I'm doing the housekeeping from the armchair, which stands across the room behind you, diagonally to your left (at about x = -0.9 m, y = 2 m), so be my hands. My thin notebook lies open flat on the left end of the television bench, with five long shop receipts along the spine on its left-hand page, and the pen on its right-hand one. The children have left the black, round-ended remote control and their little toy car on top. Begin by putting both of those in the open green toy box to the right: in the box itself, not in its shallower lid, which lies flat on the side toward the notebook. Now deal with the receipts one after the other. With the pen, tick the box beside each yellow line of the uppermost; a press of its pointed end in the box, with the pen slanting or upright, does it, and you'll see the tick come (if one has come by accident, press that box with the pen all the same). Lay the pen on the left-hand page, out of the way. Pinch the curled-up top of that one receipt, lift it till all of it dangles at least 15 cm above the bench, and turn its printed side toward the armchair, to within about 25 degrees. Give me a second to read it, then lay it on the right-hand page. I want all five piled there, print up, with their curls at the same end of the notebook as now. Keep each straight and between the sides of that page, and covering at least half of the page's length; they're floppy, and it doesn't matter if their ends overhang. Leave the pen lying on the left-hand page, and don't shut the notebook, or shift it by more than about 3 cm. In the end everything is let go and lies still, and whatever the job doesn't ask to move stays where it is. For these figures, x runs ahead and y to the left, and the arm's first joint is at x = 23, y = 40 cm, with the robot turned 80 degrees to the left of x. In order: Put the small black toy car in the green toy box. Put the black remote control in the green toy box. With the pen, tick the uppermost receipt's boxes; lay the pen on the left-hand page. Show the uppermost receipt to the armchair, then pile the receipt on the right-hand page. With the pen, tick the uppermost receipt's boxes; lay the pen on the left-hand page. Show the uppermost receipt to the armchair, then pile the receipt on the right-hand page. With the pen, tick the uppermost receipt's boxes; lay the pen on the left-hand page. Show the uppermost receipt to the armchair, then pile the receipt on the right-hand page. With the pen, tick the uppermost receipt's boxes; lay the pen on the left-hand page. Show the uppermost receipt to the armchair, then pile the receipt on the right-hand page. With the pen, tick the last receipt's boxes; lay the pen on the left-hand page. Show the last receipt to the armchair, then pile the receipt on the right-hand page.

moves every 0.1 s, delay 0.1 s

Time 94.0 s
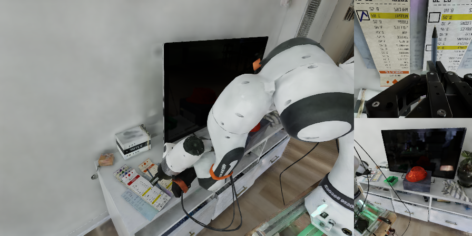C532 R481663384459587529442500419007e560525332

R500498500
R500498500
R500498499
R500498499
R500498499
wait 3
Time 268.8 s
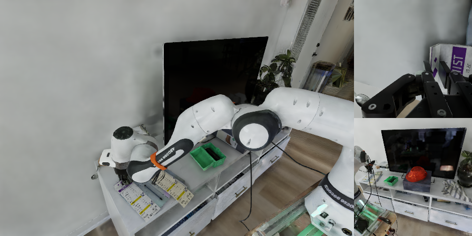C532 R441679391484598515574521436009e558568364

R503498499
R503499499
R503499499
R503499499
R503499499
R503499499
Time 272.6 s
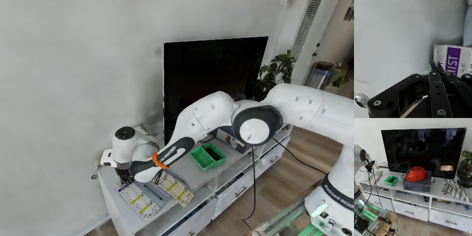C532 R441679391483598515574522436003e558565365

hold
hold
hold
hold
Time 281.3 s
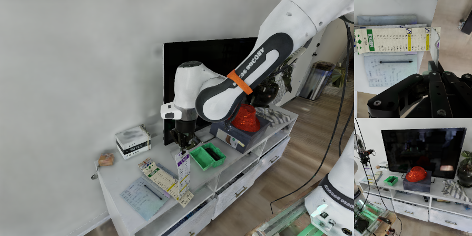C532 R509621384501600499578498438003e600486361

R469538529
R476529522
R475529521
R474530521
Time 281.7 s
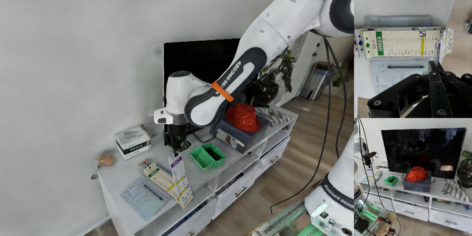C532 R502630390501600498579497438003e592493369

R471534524
R478527519
R478531519
R477533520
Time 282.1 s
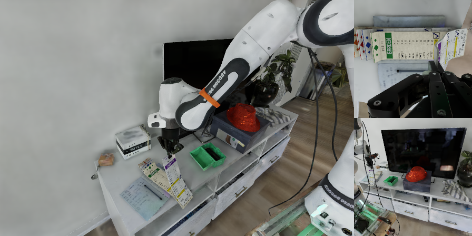C532 R496637394501600497579497439003e586500373

R473536523
R479529519
R478531519
R477534520
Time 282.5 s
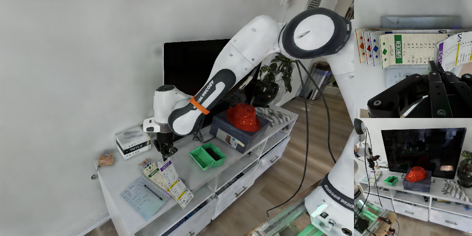C532 R491646399501600497579497439003e580509377

R474537522
R480529518
R479532519
R478534520
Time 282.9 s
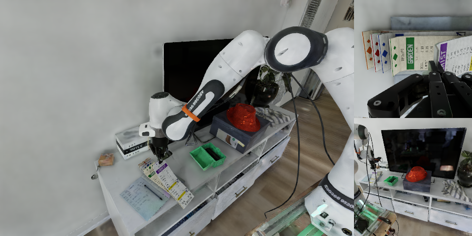C532 R485657403501600497578498438003e574520380

R478533521503499500498
R481534519
R484533517502498499498
R488531515502498499498
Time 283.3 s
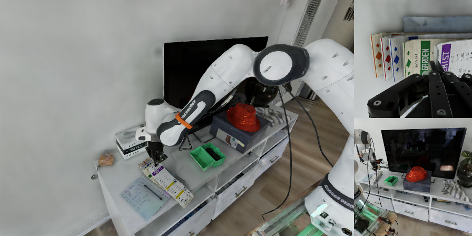C532 R480665406500600497578499437003e571528382

R490529513502498499498
R493520511503498499498
R496511509503498499498
R498503507503498499515
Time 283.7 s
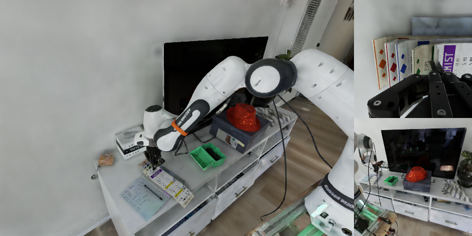C532 R477673408499600497578499437003e568537383

R499499506503498499515
R501498506503498498512
R502498506502498498500
R502499504
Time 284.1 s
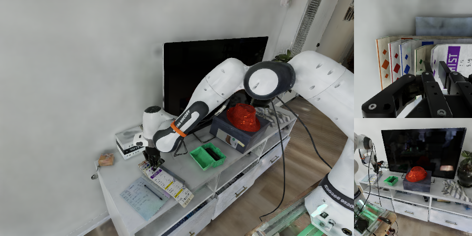C532 R476674409499600498578499438017e568538383

R502499503
R501500501
hold
hold
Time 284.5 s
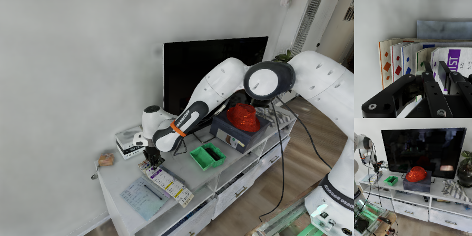C532 R477673410501600499579499439017e568538382

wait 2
R500487500
R501474500
R502456493500500500523
R505439485500500500523
R509431470499500500520
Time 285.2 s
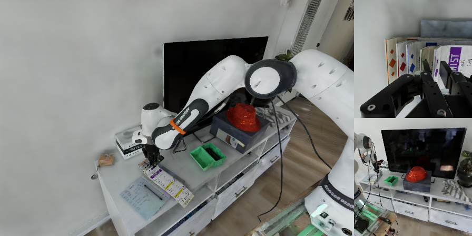C532 R475667411500600501579500439030e569534381

R515429458499501499511
R520432450
R523434447498502498500
R524440450498502498500
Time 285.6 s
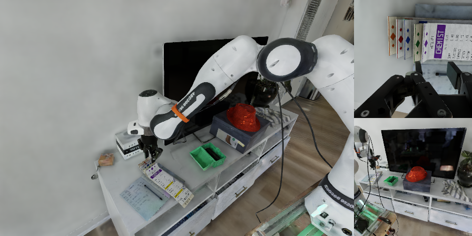C532 R474650402499600501580501441041e572522378

R524444454498503499500
R523456463498503499500
R522466471498503499500
R519479480498503499500
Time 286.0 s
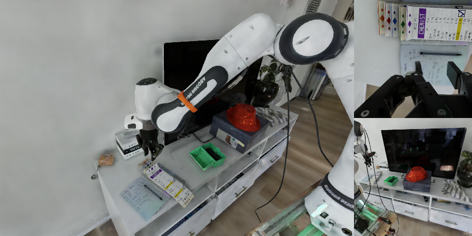C532 R476635392500600501581501441041e576510373

R516488486498504500500
R514494489498504500500
R512496490498503500500
R510496491498503500500
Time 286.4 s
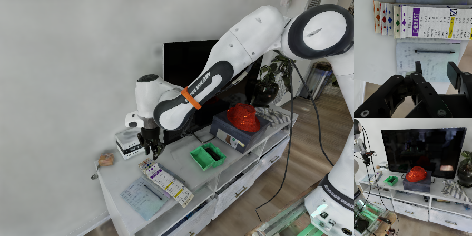C532 R478633390501600502581500441041e578506371

R509495491498503501500
R507494493498503501500
R505495495
R502497497
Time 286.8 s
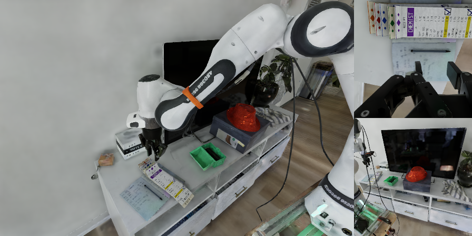C532 R480632388502600500579499439041e579505370

hold
R498502500
R498502501
R497502501
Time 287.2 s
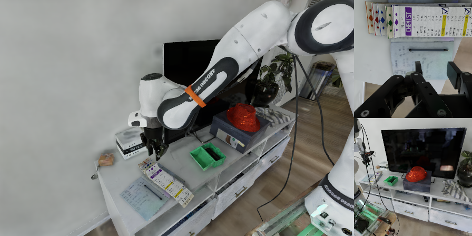C532 R481631387501600500579499438041e580504370

R497501500
R497501500
R497501500
R498502500
R498502501
R498502501
R498502501
R498502501
R498502501
R498501501
R498501501
hold
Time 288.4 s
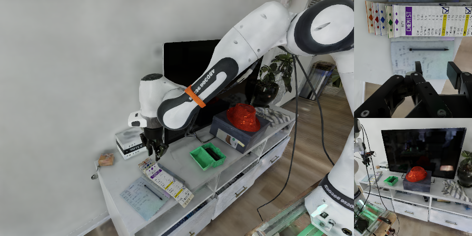C532 R481631387500600499579499438041e580504371

hold
hold
hold
hold
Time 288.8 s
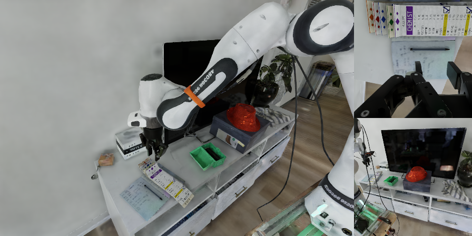C532 R480631387500600499579499438041e580504371

hold
hold
hold
hold
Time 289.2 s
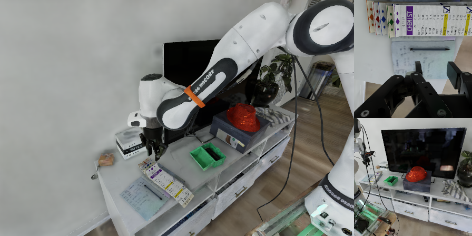C532 R480631387500600499579499438041e580504371

hold
hold
hold
hold
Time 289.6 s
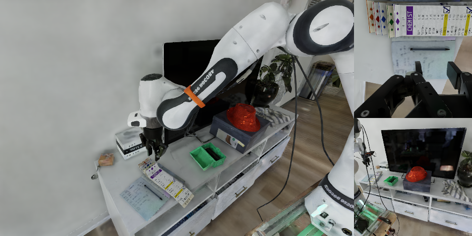C532 R480631387500600499579499438041e580504371

hold
hold
hold
hold
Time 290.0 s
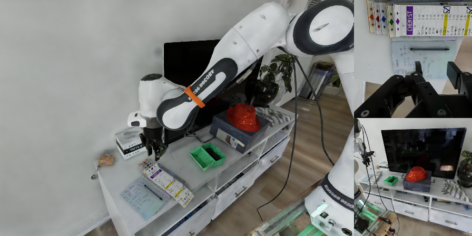C532 R480631387500600499579499438041e580504371

done
